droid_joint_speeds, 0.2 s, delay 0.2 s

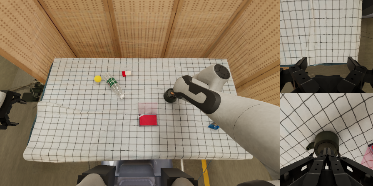R joints -4 10 3 -135 21 150 59, 538 -240 125, 12 19 -98, -84 54 0, 1. L joints 11 -22 26 -137 10 116 76, 340 524 304, -1 -1 -100, -100 1 1, 85. Camera 230 -1 862, 38 1 -93, 4 -100 0

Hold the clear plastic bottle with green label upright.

[0.19, 0.11, -0.07, 0.24, -0.45, -0.31, 0.45, 1.00, 0.00, 0.00, 0.00, 0.00, 0.00, 0.00, 0.00, 0.00]
